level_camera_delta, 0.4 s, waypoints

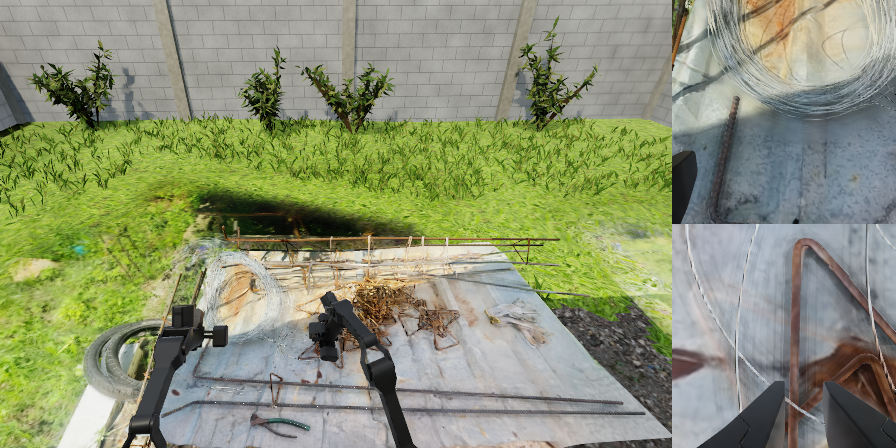R -55 1126 904, -38 92 7, -8 -11 99, 15. L -420 916 791, -2 64 77, 100 0 3, 86. Camera 1193, 0 54 84, 100 0 0

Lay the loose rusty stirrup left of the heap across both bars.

R494512502500500500501 L500500500
